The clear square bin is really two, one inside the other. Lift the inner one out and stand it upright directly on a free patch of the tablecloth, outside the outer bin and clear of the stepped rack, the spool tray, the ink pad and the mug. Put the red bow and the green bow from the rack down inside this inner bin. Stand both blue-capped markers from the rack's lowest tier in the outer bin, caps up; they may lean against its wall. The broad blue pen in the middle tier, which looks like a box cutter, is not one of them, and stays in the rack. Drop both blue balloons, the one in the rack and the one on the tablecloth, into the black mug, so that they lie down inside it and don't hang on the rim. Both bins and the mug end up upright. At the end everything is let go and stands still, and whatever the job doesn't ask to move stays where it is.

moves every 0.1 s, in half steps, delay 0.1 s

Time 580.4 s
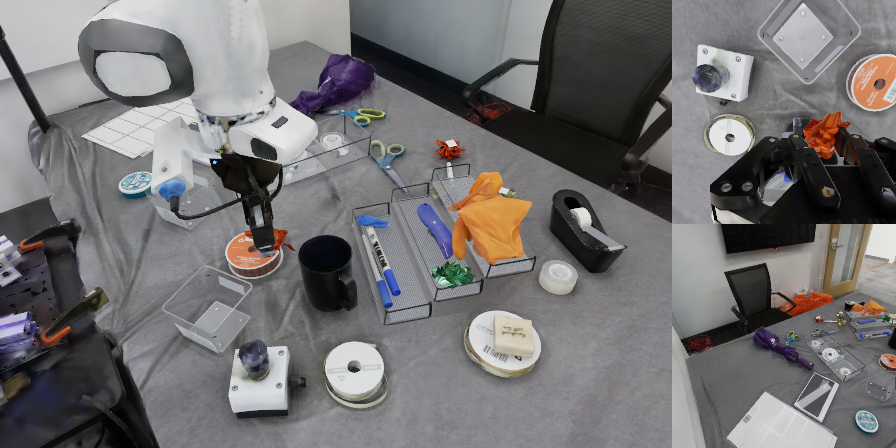C541 R467613365498600501475499597034e375475366

R400494475500490496490
R406504478500490496490
R410512478499492498490
R416512480499492498490
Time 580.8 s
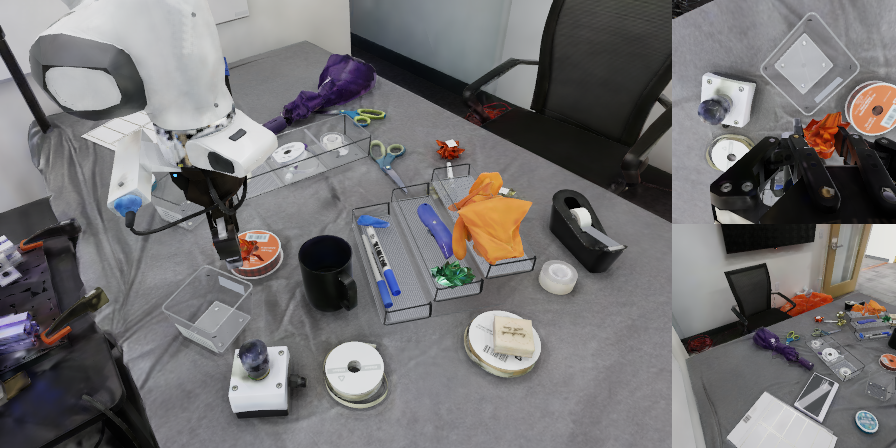C541 R457616362499600501473499596033e370473365

R431504483499492498490
R446504487500492496490
R459504489500494496490
R464504491500494496490
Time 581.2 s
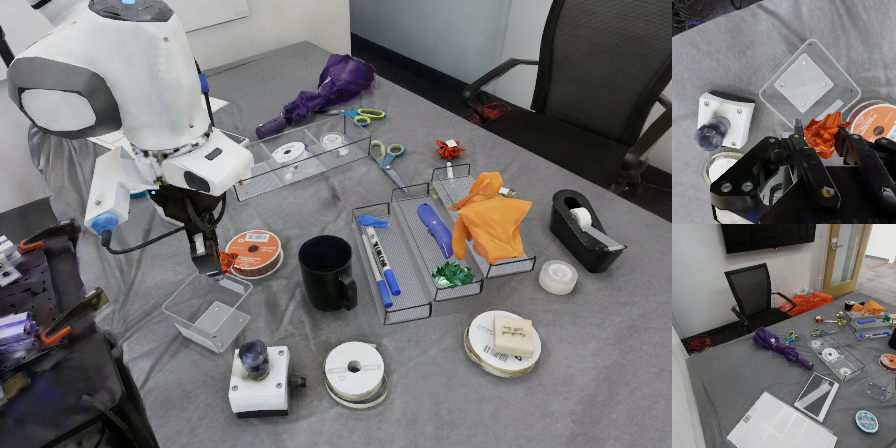C541 R452619361499600500473499596033e369472364

R467504492499494498490
R470506493499494498490
R473510491499494498490
R473512491499494498490
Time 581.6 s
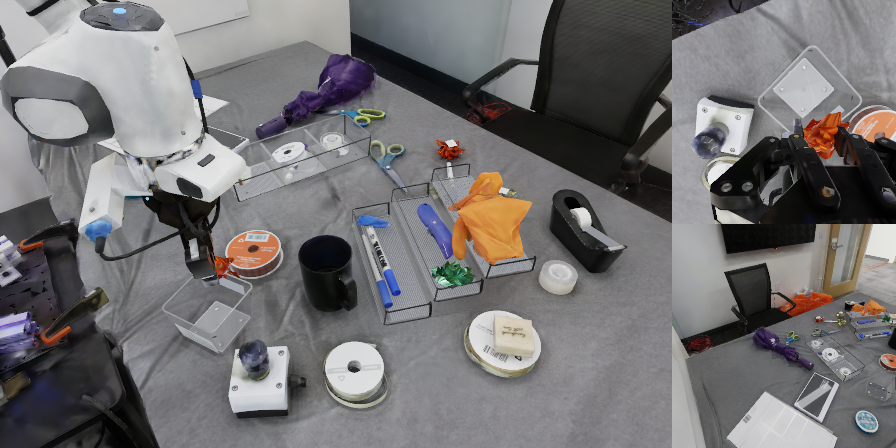C541 R450621361499600500473500596033e369472364

R476510492499494498490
R478506491500494500490
R478500493
R481496494
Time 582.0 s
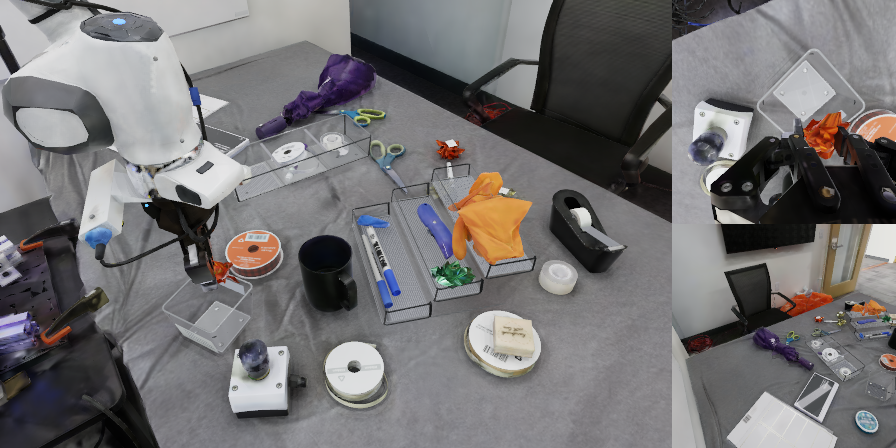C541 R449623360499600500472500596033e370473364

R483494493
R483492493
R484492495
R486492498
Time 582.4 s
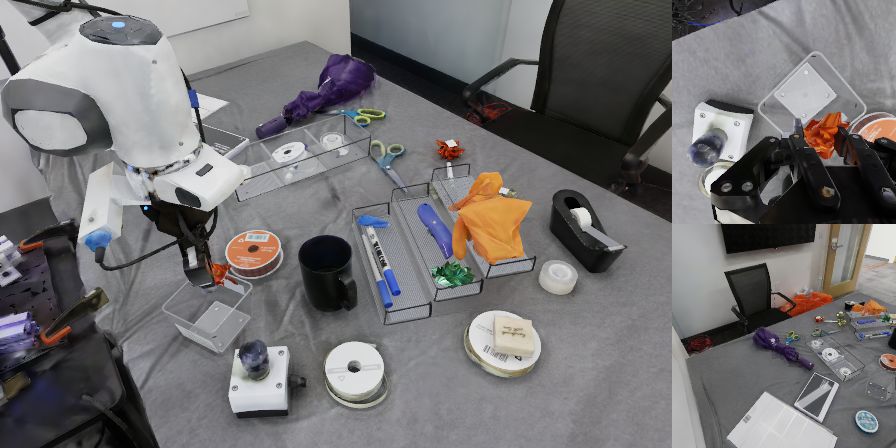C541 R448623360499600500471500596033e370473364

R489490501
R492490502
R496492502
R498494501
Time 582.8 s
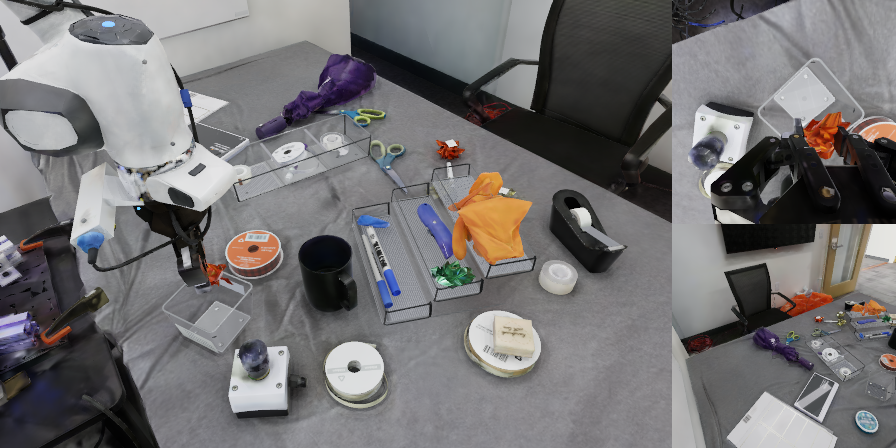C541 R447622360500600500470500595033e369472364

hold
hold
hold
hold
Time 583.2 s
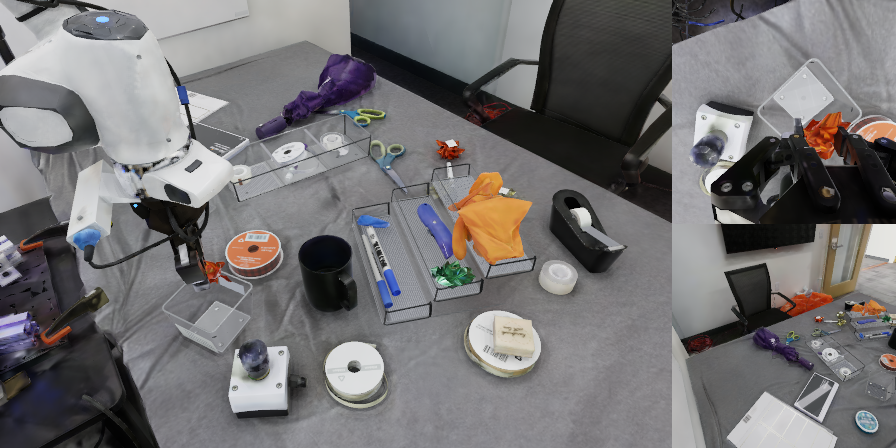C541 R447622360500600500470500595033e368472364

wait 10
R502522499
R503542501500504500490
R505562502
R510570502
R511568504
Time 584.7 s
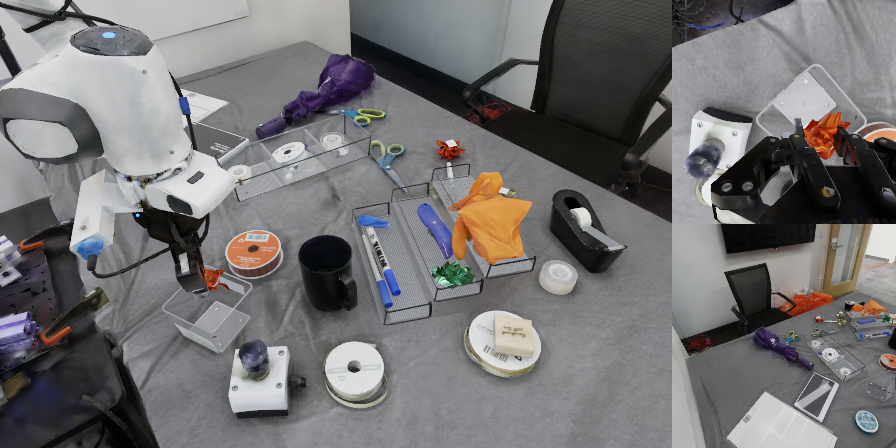C541 R445628359499600500470500596032e373474364

R514560506
R515546508
R517536507
R516528505
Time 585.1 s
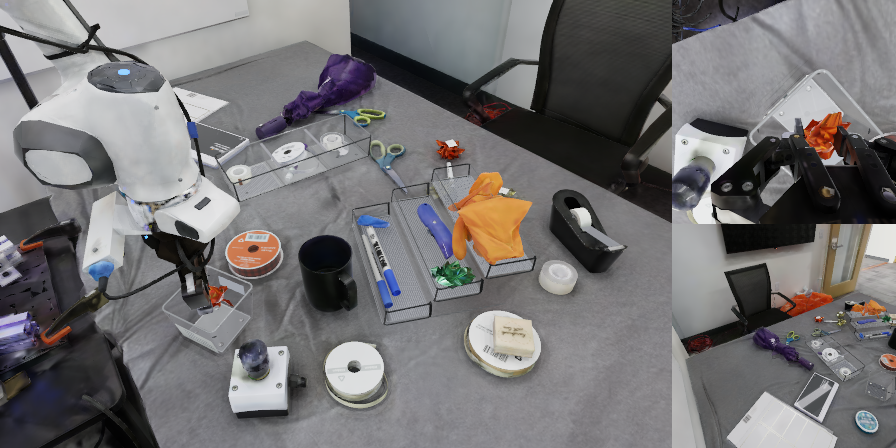C541 R445636359498600499471500596032e380477365

R515524503
R515522503
R513522504
R513524504
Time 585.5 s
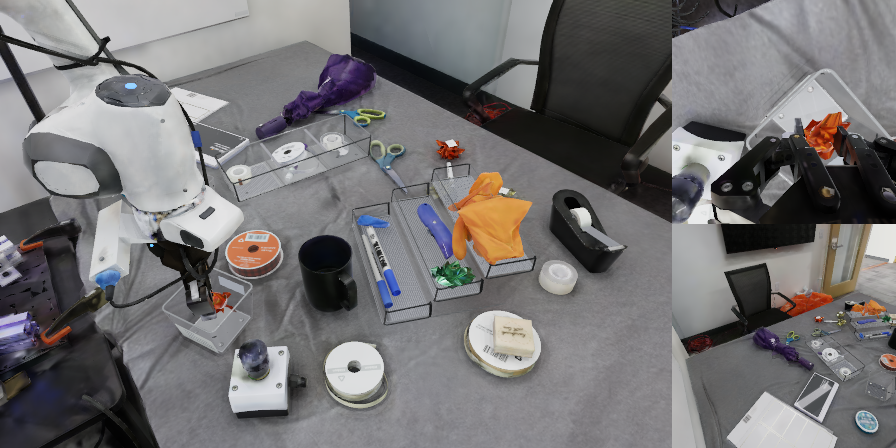C541 R446639359498600499471500596032e383479365

R513518504
R513514504503500496533
R513508504503500496533
R513504504502500495533
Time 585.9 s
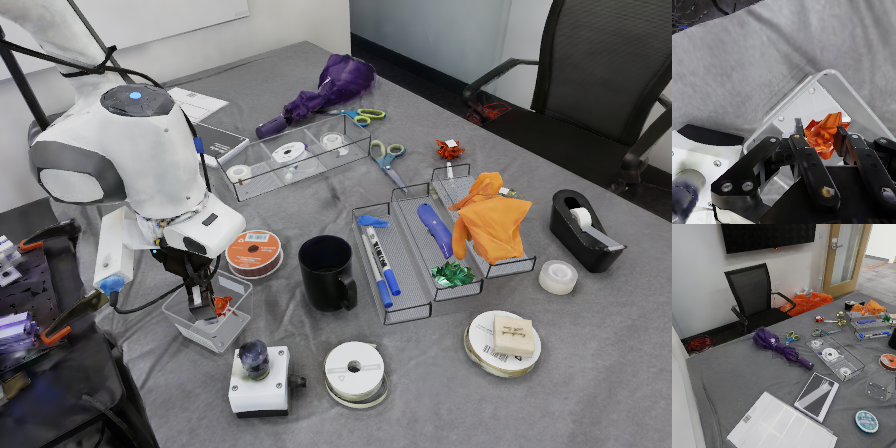C541 R446641359498600499471500596034e385481365

R512502505502500495532
R509502504502500495523
R506502504503500496514
R504502503502500499506
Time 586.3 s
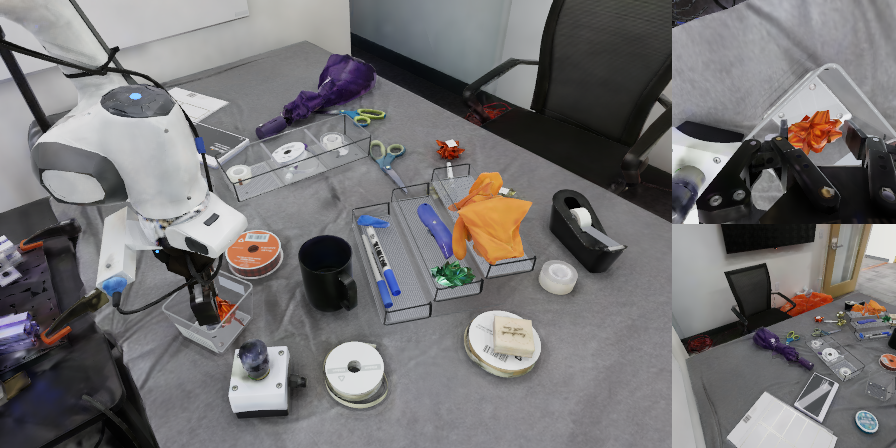C541 R447641360499600500471500596066e386481365

hold
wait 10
R500474500
R500446500
R503402501500500500516
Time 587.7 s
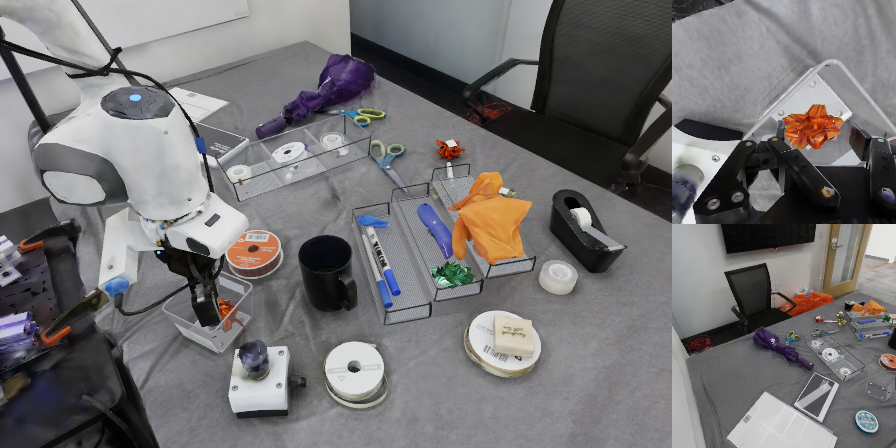C541 R448641360500600500471500596066e384480365

R504360500500498500516
R518336504500498500513
R529326508
R546362510
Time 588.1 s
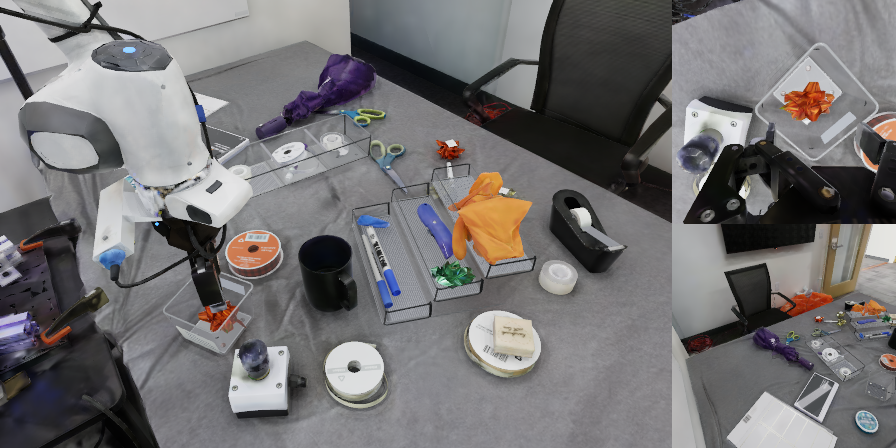C541 R453622360501600502470499595082e374475364

R559402510
R568440510
R550472506496500504500
R559492506494500505500
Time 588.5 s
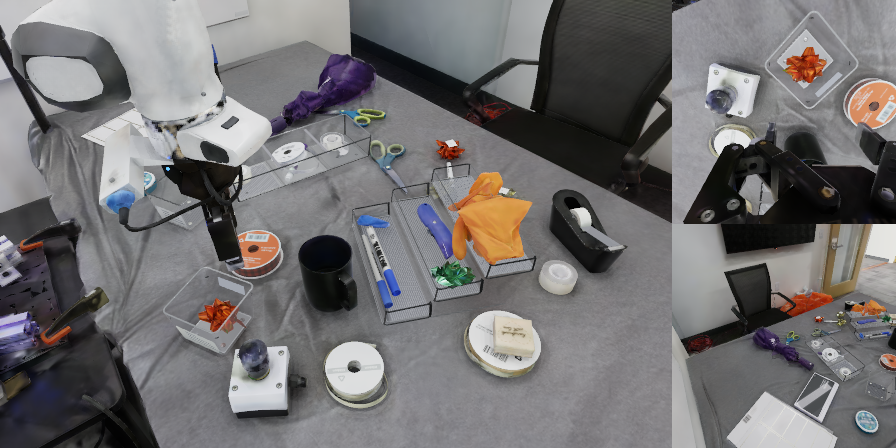C541 R463608362503600503469498595082e368472364

R571504507495502507500
R585508508495502507500
R571510507496502506500
R576510509496502504500
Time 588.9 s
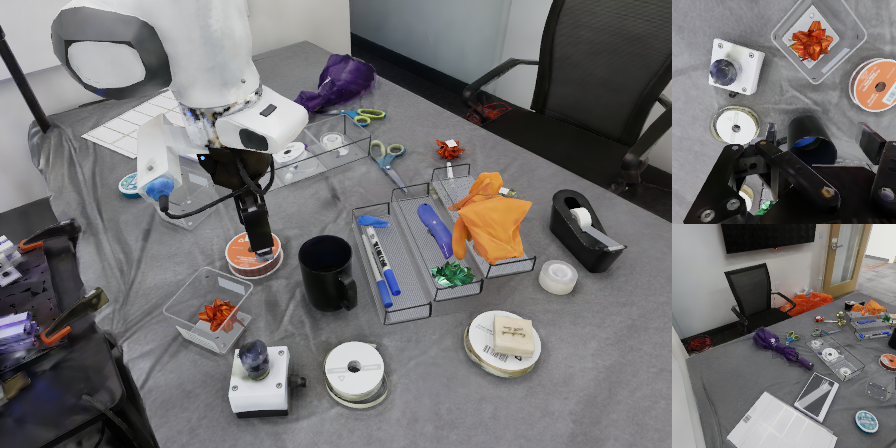C541 R473608363502600502468499595082e375475365

R580510511496502506500
R589506516498502505500
R573506515
R577506515
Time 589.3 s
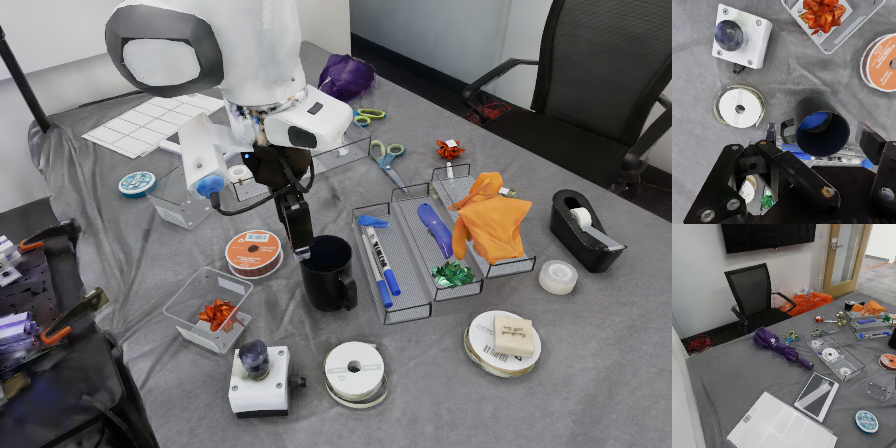C541 R485609364502600501468499595082e383479366

R581508515
R591506516
R574506514
R576508513
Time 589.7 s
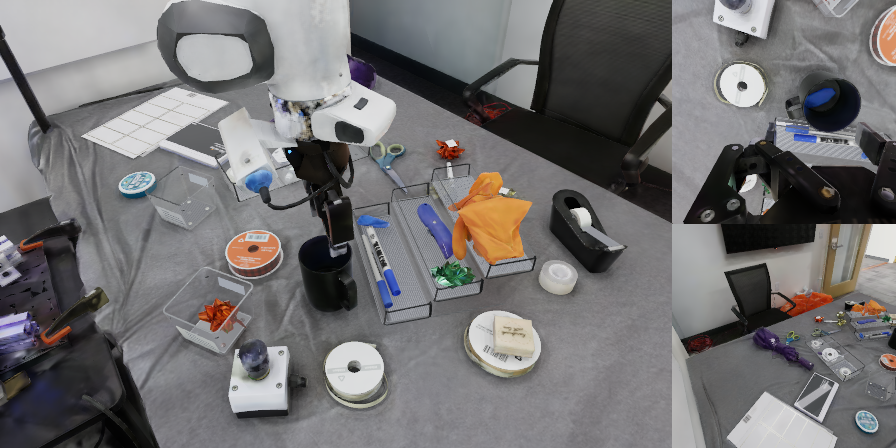C541 R496609366502600501467499595082e391485367

R581510513
R592508514497502504500
R576508513
R581510513
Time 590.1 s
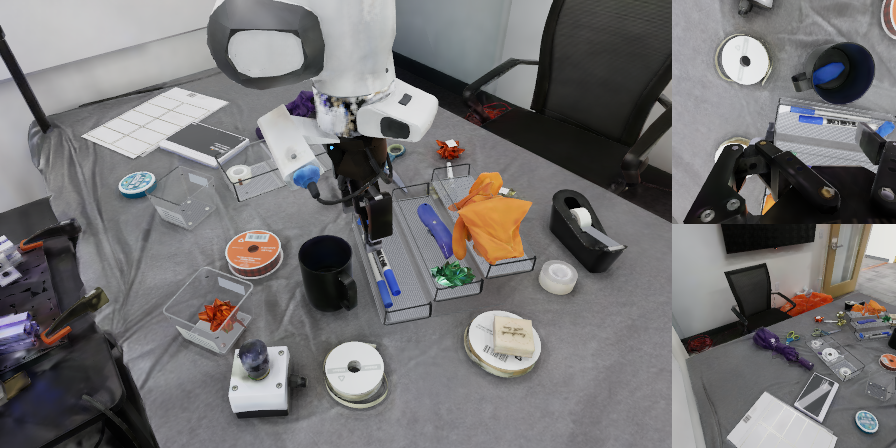C541 R508609367502600501467500594082e398492368

R585510513498504505500
R595508515498504505500
R578508512
R581518510
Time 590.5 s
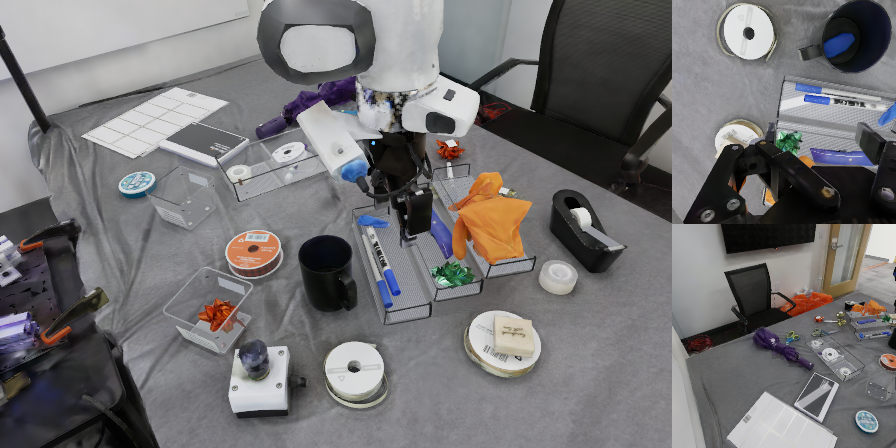C541 R519609369501600501466500594082e406501368

R586526510
R596532512
R578528512
R562552511
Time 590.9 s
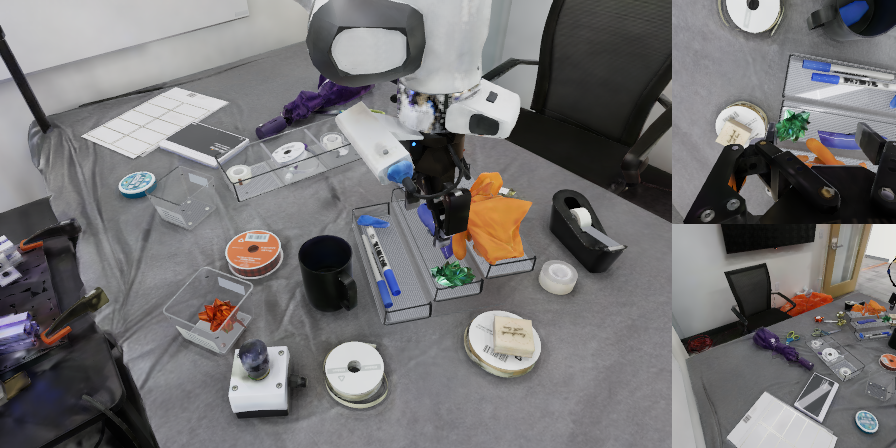C541 R530612370501600501466499594082e413512368

R546570510498502501500
R536578509
R526568507
R519556506
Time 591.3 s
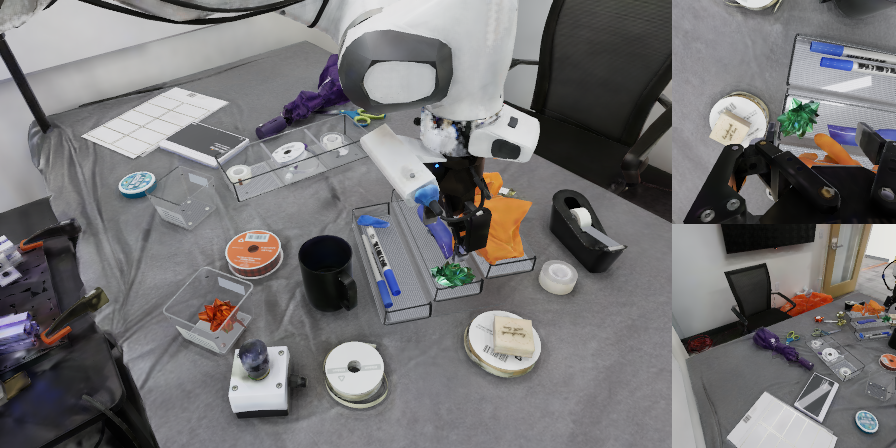C541 R535622370500600501466499594082e418524368

R514546506
R511536508
R510532506
R508522507
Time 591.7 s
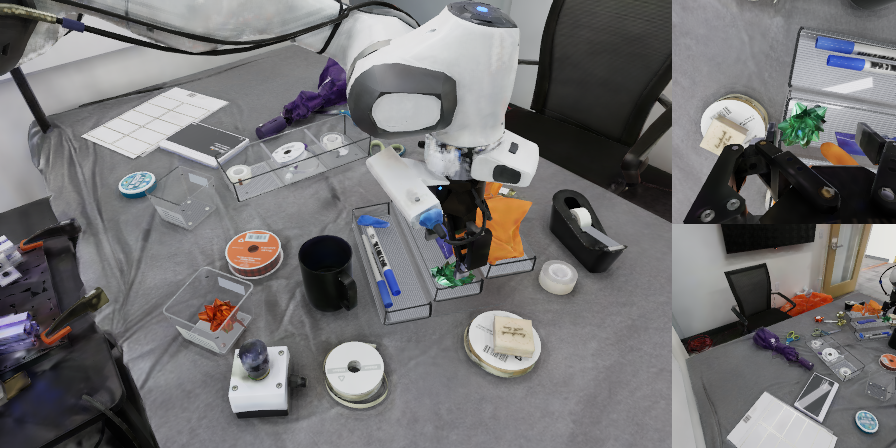C541 R535628370499600501466499594082e419530368

R508520507
R508518507
R508520507
R508524507
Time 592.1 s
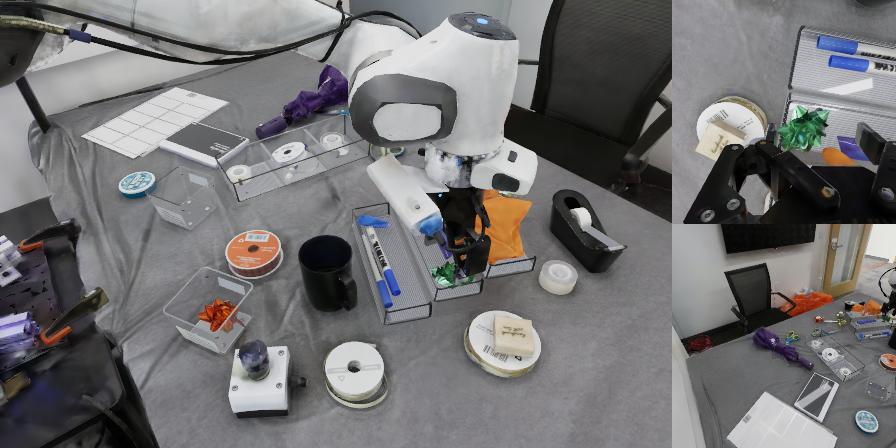C541 R535630370499600501466499594082e420532368

R508526507
R508520507
R510514506
R510506506
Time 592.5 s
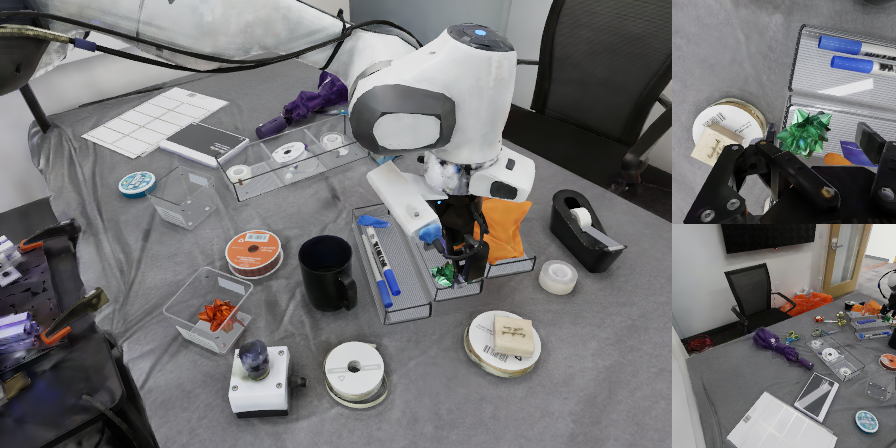C541 R535633370499600501466499594082e420533368

R510504506
R508504507
R506504508
R505506506
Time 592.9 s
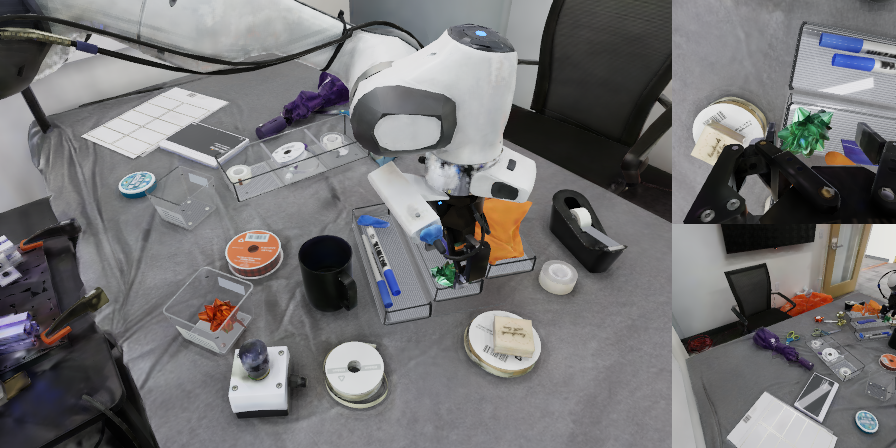C541 R536633370500600501466499594082e420534368

R504504504
R503502501
hold
hold
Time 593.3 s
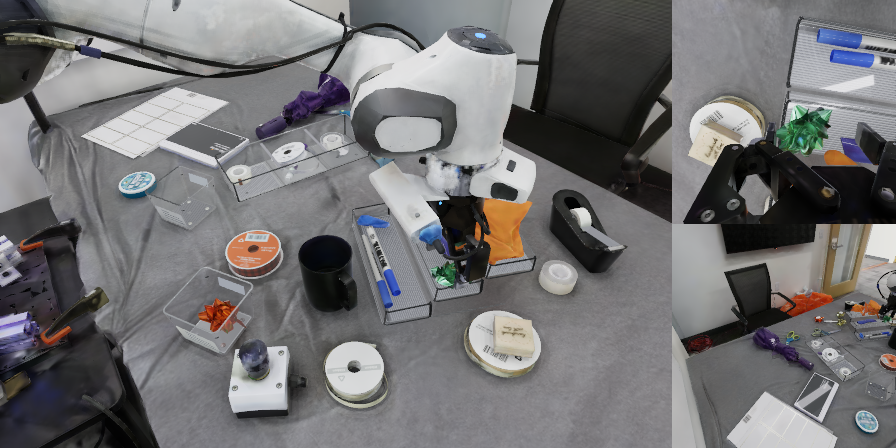C541 R536634371500600501467499594082e420535368

hold
R498498496
R497500495
R498500496
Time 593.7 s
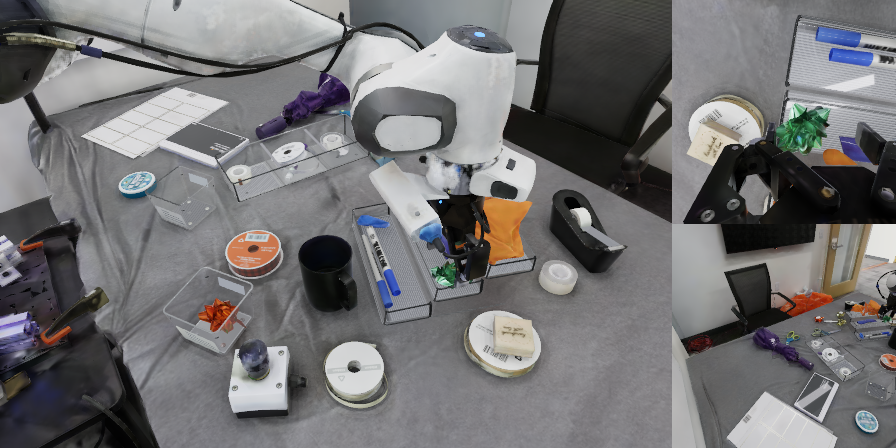C541 R537634371500600501467499594082e420535368

R498500496
hold
hold
hold
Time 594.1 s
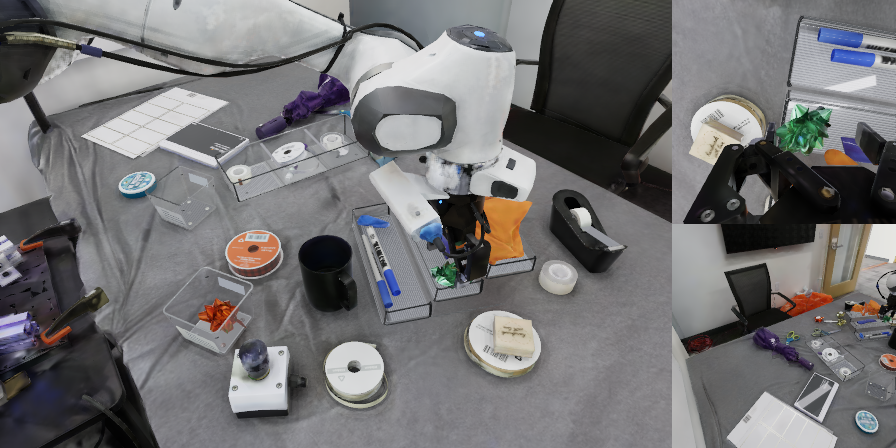C541 R537634371500600500467500594082e420535369

hold
R497504513501502502500
R498506523
R494506537
R492506547
R492504551
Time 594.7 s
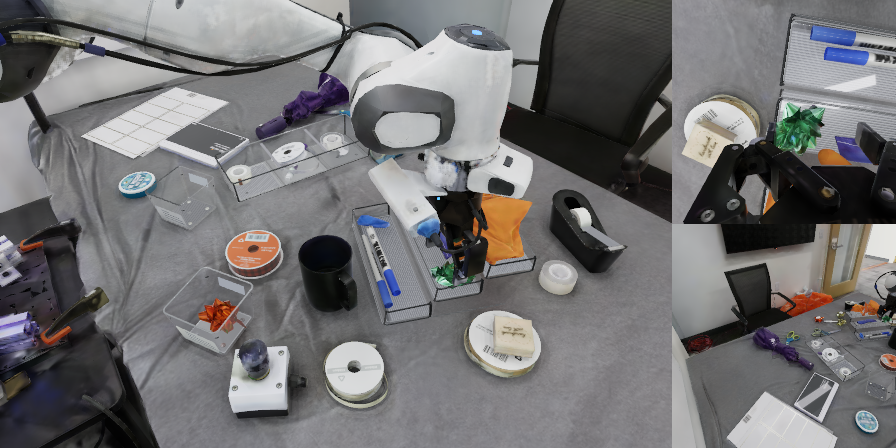C541 R536634375500600500468500595082e420535370

R490502550
R492502533
R492502515
R499502494
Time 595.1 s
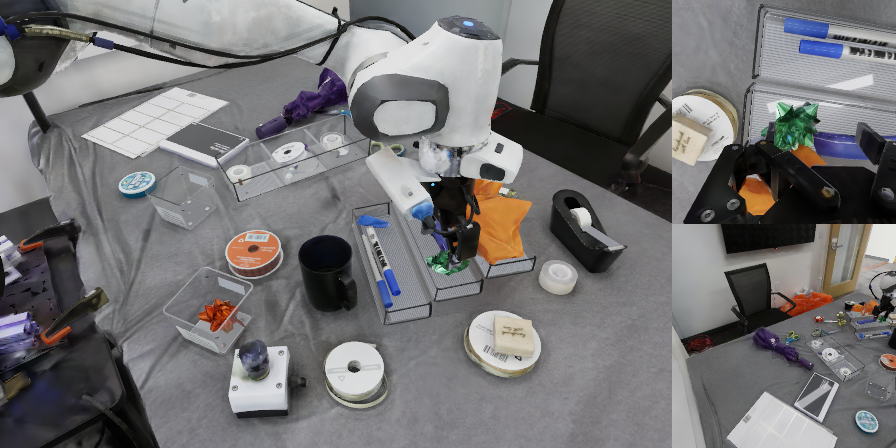C541 R535635382500600500467500595082e420535372

R503500480
R507500474
R510500470
R509502478
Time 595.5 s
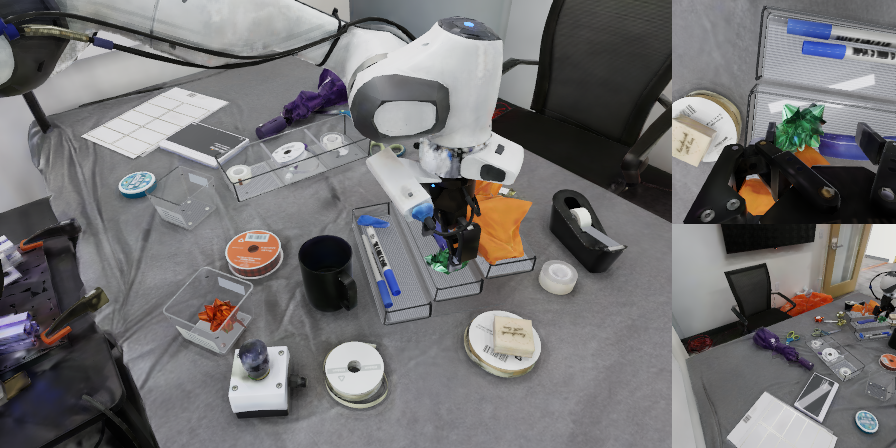C541 R536634379500600500469500595082e420535372

R506502486
R504502494
R502506499
R500512500
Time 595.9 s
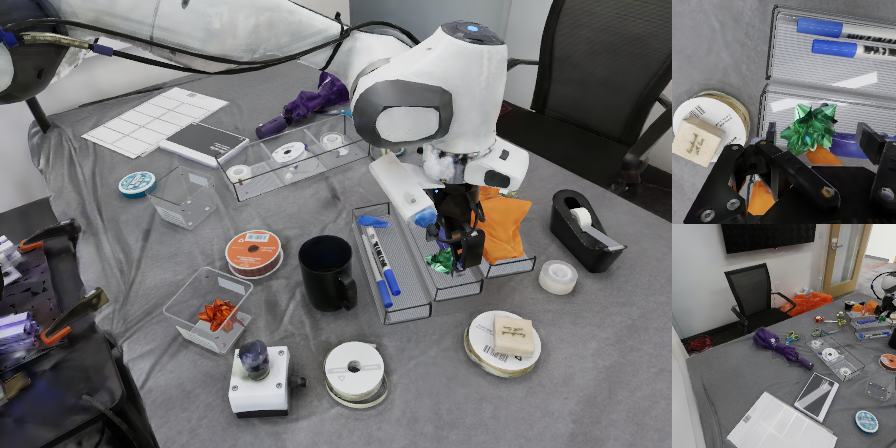C541 R537635377501600500469501595082e420536371

R498514501
R498516501
R500518500
R501516502
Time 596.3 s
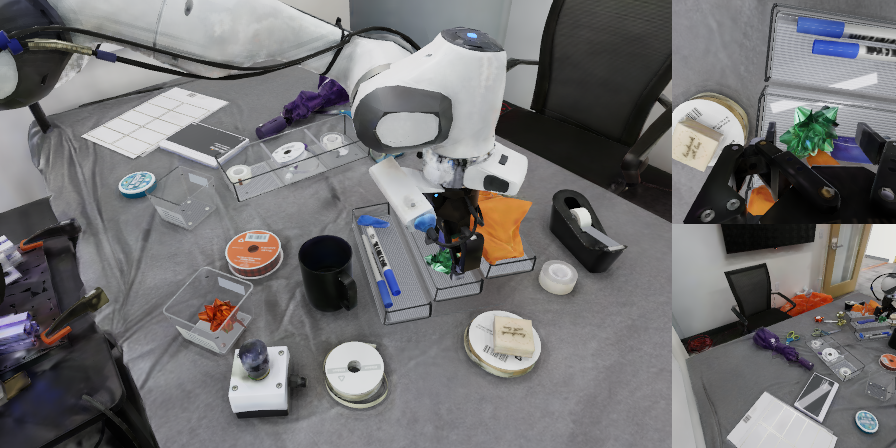C541 R537637377500600499469501595082e421538371

R503510501
R503506501
R503500501503498501460
R503498501503498501460
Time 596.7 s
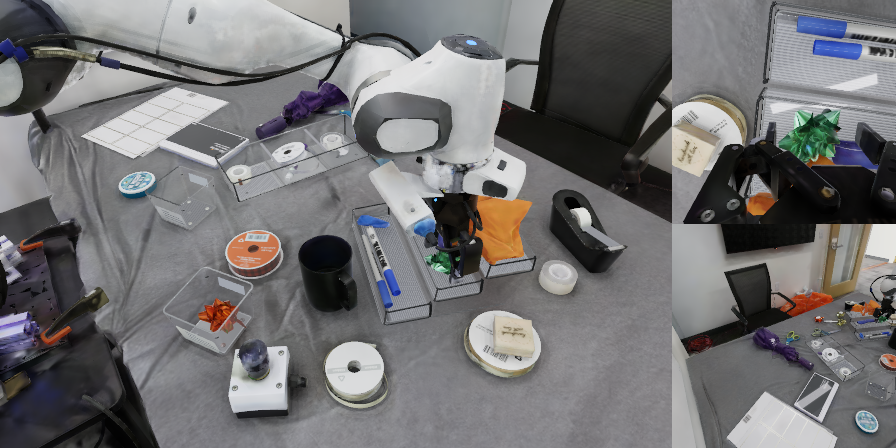C541 R537639377500600499469501595078e421539371

R503498501503498501460
R503500501503498501460
R500500500503498501460
R497502499501498502460
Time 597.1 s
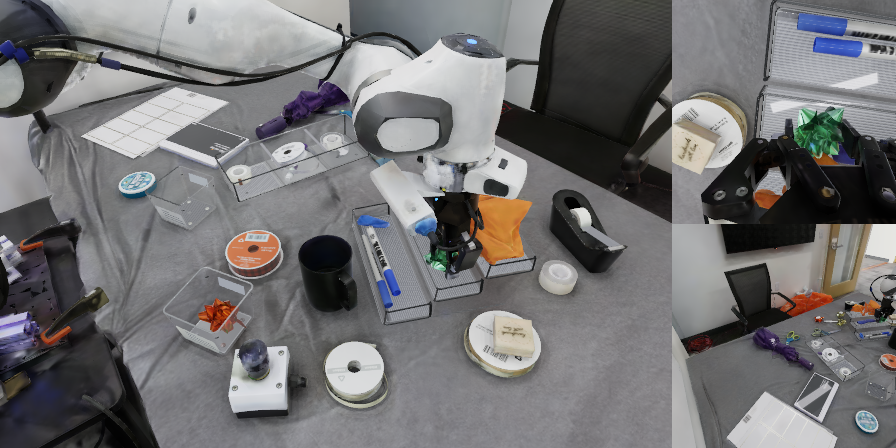C541 R537638378501600499469501595041e421540371

R497500499502498504460
R496500502501498502468
R498500501501498502471
R498500501500500500471
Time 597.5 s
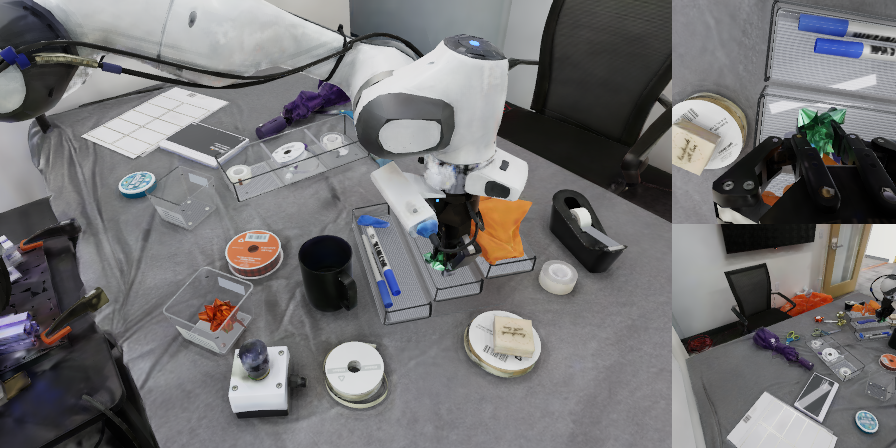C541 R537639377500600500468500595029e421540371

R498498501500500500471
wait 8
R500472500
R500446500
R490400498
R476366497
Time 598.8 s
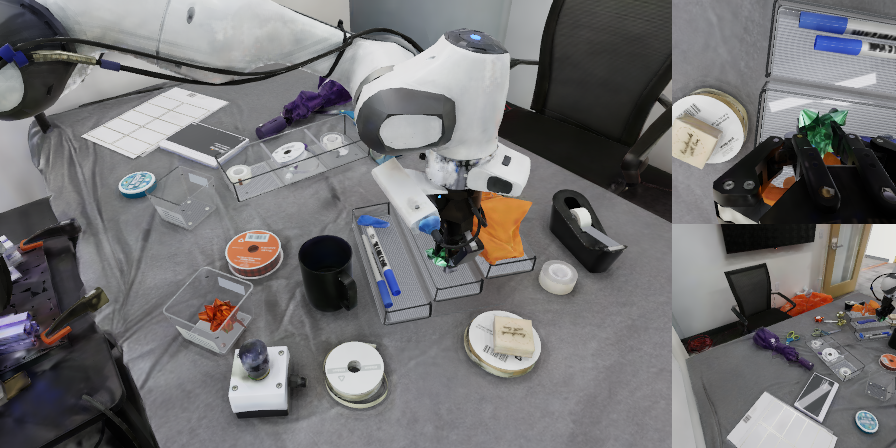C541 R539634377502600500468500595028e420536371

R445354492
R413356488501502506490
R386396484499502507490
R368436484499502507490
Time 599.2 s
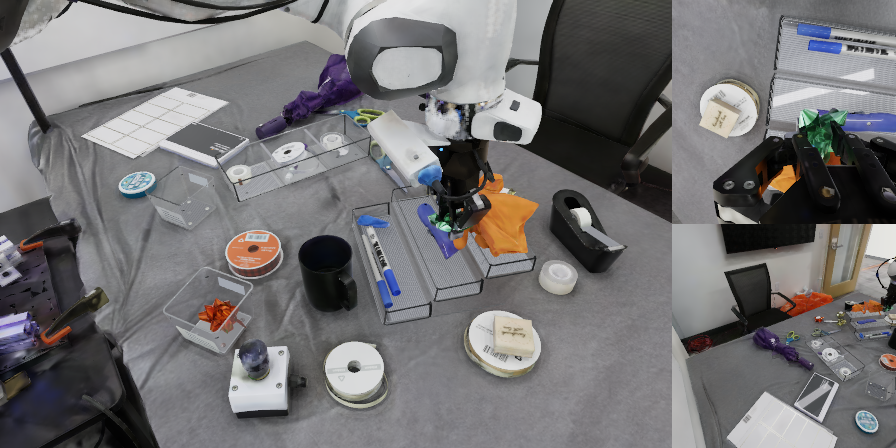C541 R534613376502600500469500595028e416520370

R363468482
R389490485
R393498483
R393500480
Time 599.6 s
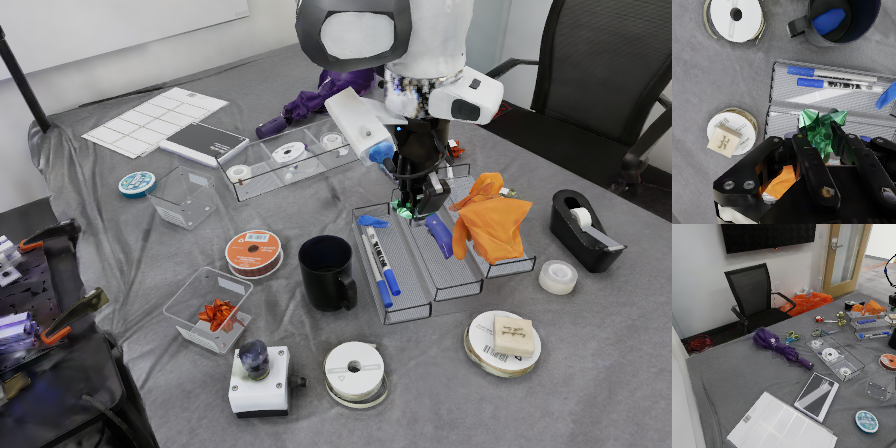C541 R520609374499600500469499595027e407503370

R388498478
R410494481
R407492480
R405490476
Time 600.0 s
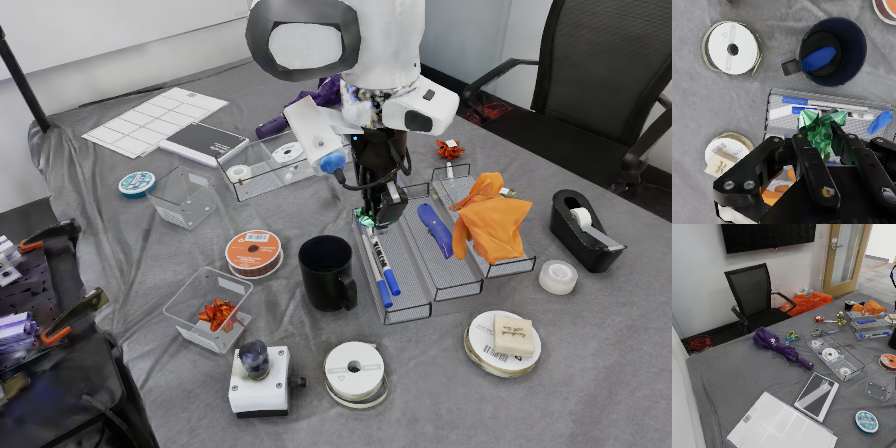C541 R507611372498600500469499595027e400493369

R397492474
R415490478
R412488477
R410488476
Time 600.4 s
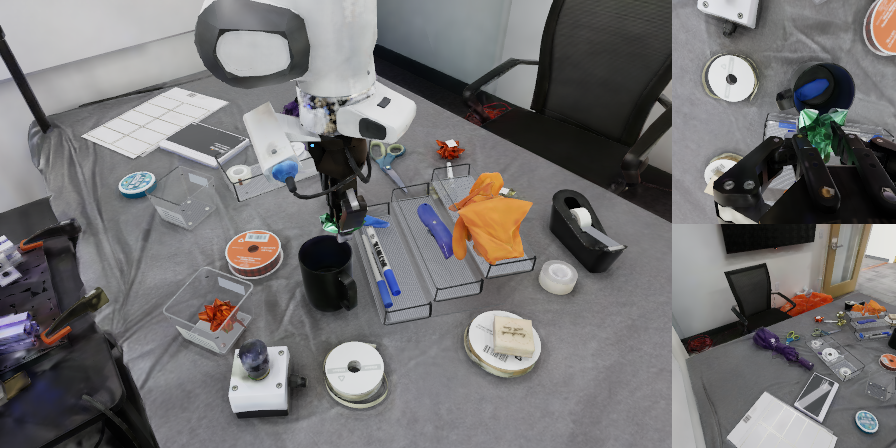C541 R495611370498600500469499595027e392486368

R401490474500504496490
R421488477500504496490
R419488478500502496490
R417486477499502494490
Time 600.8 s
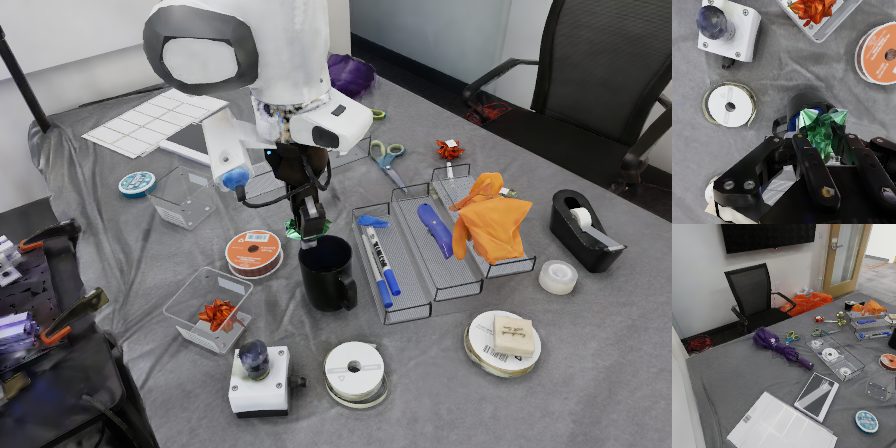C541 R482611368497600500470499595027e385480367

R407488475499502494490
R424488478501502493490
R421488477501502493490
R418488476501502493490
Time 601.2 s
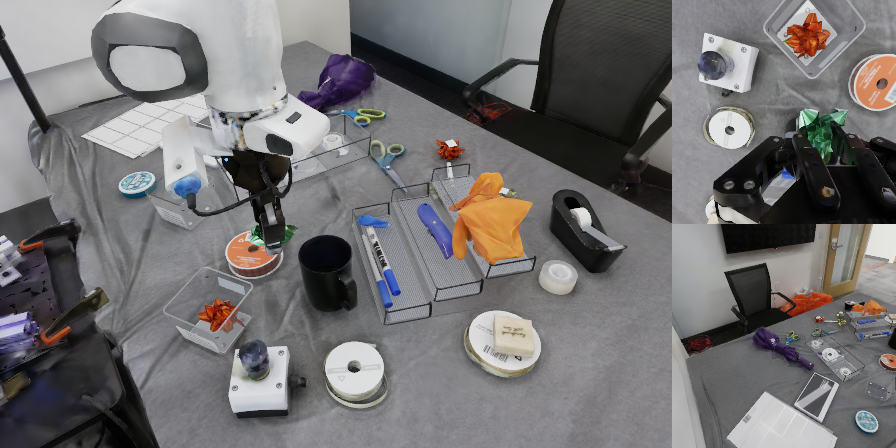C541 R470612365497600500470499595027e377476366

R410490474501504493490
R428488478501504493490
R428498478501502493490
R435508479501502493490
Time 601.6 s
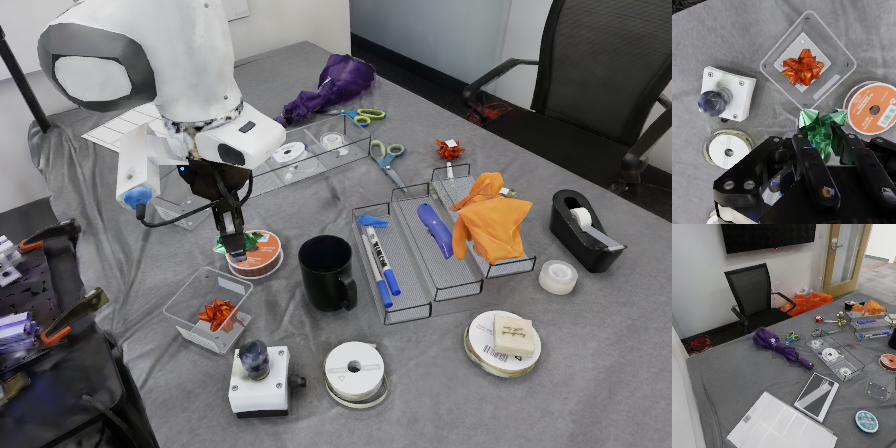C541 R459613363497600500470499595027e370473365

R440516479500502496490
R447516480500504496490
R463508481501504493490
R480508483501504493490
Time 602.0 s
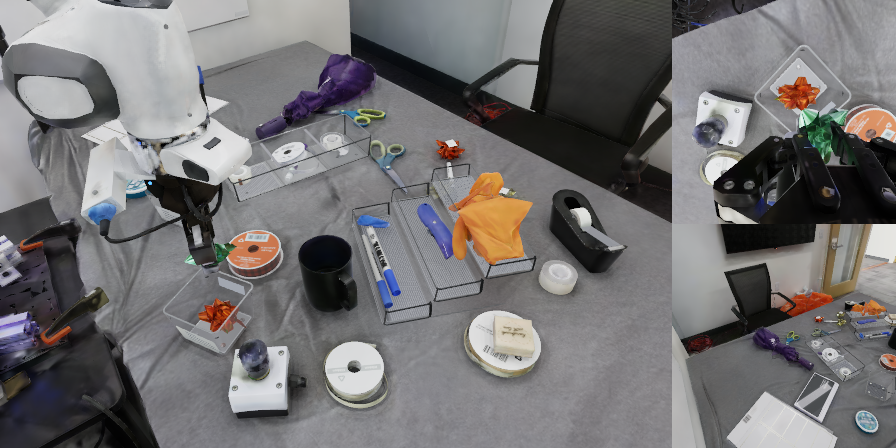C541 R449617362497600500470499595027e366471364

R490508485501502493490
R497510486501502493490
R502510486502502495490
R503512485502504495490
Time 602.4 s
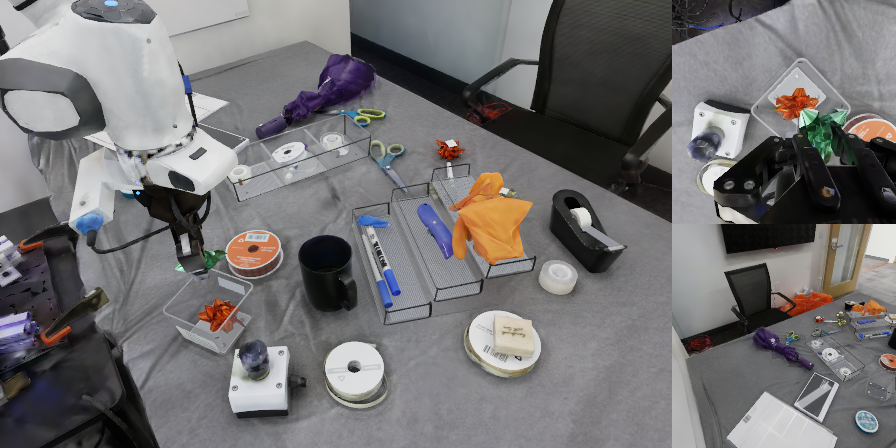C541 R446620362498600500469499595027e366471364

R508514485500504496490
R508516485500504496490
R511516486500504496490
R512512485502504495490
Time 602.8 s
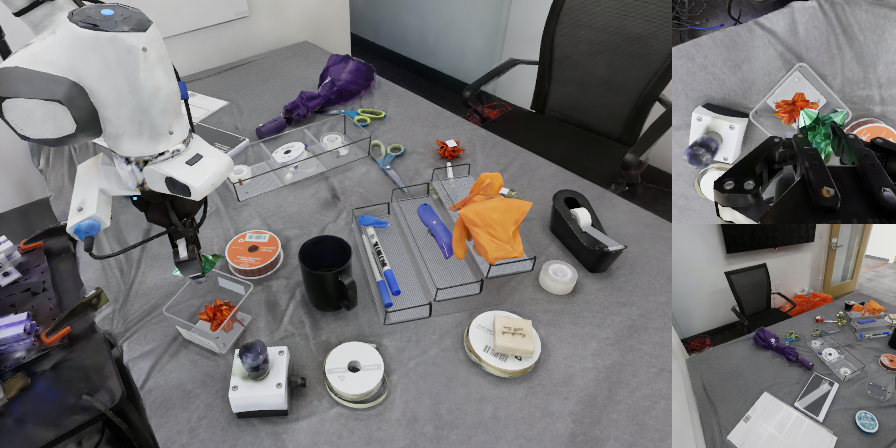C541 R445622362498600500469500595027e367472364

R513506487502504495490
R513502487502504495490
R514500488502506495490
R514498488502506495490
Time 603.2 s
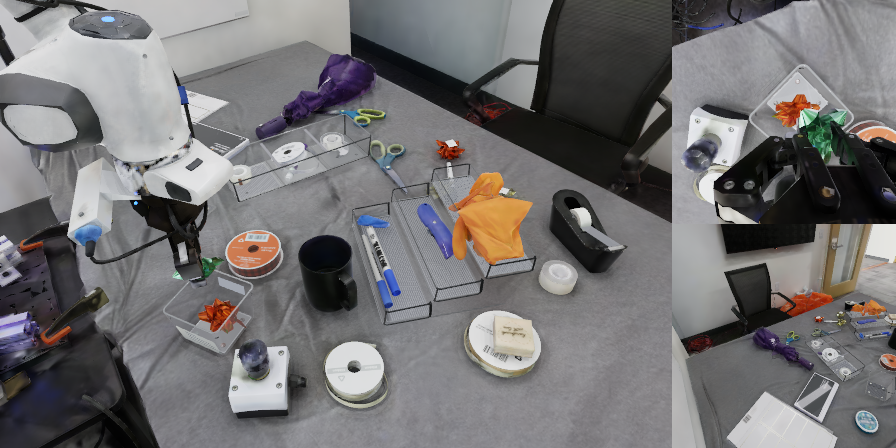C541 R445622361498600500469500595027e368472364

R514498488502506495490
R510500488
R507500492
R504502496
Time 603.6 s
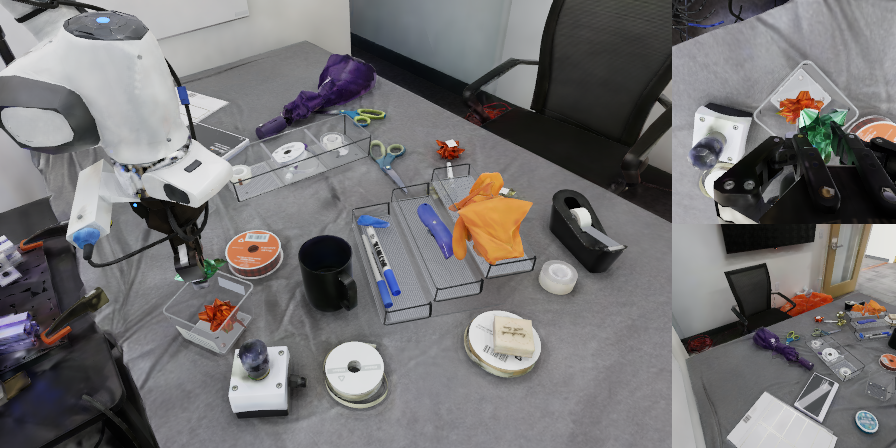C541 R447622360500600500471500596027e368472364

hold
hold
hold
hold
